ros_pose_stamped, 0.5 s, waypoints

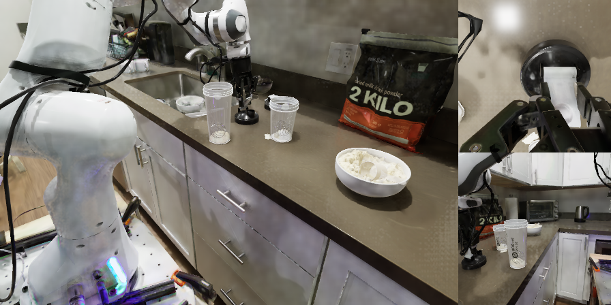R 640 240 70, 1 -18 -98, 100 -5 1, 32. Camera -46 -477 432, 56 66 -51, 76 -65 -1
pose: {position: {x: 0.6402, y: 0.2402, z: 0.0698}, orientation: {x: 0.722, y: 0.686, z: -0.058, w: 0.066}}
gripper: {position: 0.0324}

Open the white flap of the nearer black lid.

pose: {position: {x: 0.6383, y: 0.2445, z: 0.0725}, orientation: {x: 0.631, y: 0.719, z: -0.194, w: 0.220}}
gripper: {position: 0.0003}
